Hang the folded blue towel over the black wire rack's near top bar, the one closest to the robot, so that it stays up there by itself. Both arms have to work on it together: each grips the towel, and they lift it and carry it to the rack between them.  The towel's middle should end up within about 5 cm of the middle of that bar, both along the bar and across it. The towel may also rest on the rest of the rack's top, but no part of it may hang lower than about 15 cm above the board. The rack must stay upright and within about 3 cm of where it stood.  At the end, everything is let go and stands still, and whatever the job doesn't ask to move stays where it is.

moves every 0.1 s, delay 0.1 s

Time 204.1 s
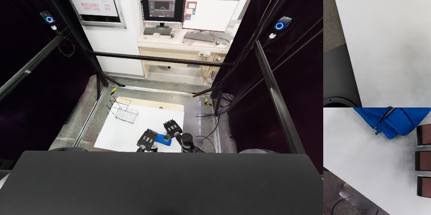C560 R517748323424565496543555572052e581644239 L480740298575565492541444428099e431636207 E500560

L500486505500502500500
R500500499 L501492503
L501495506500502500491
L501494510500503500491
L501493513500503500500
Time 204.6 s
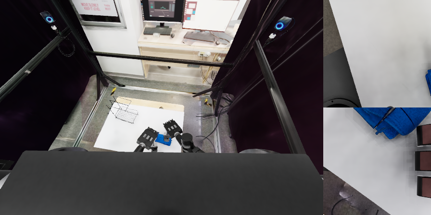C560 R517748323424565496543555572052e581644239 L481736300575565488537444426089e433634207 E500560

L502494513500503500500
L501496508
L501498509500502500489
L503500512500503500489
L503499514500502500500
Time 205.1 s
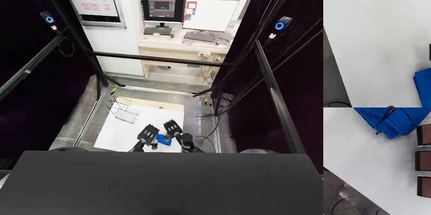C560 R517748322424565496543555572052e581644239 L482734306574565485533444424078e434635211 E500560

Re506502501 L503499514500502500500
R500499499e506502501 L503499514501503500500
L501499508
L501501508500501500489
L503503511500502500489
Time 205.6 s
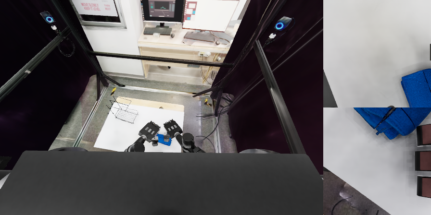C560 R518748322424565496543555572052e582645239 L483734312573565482530444423072e433637217 E500560

L503502514500503500500
L503502514
L503502514500502500500
L503502511
L503503511500502500491
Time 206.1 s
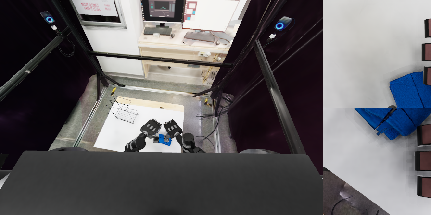C560 R517748322424565496543555572052e582645239 L485736319573565478527444422067e432639226 E500560

L503505511500502500491
L502505513
L503505513501502500500
L503505512
L501503508
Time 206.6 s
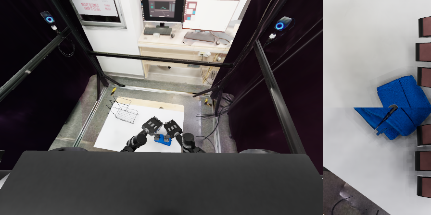C560 R517748322424565496543555572052e583645239 L487739325572565476524444421057e430641234 E500560

Re506502502 L502505507500501500494
Re506502502 L503508508500501500494
L502508509
L501508506
L501506506
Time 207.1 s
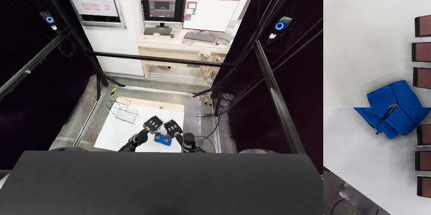C560 R518748322424565496544554572052e584645239 L488743329572565476523444420051e427643242 E500560

L501506506
L501504504
L501503503
R500500499 L501505502
L500505502
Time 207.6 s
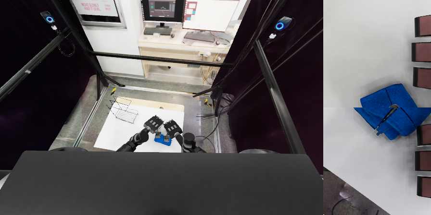C560 R517748322424565496543555572052e584645239 L489746331572565476523444420051e425643247 E500560

L500504502
L501504502
L501503502
L500503502
Re506502503 L500503502
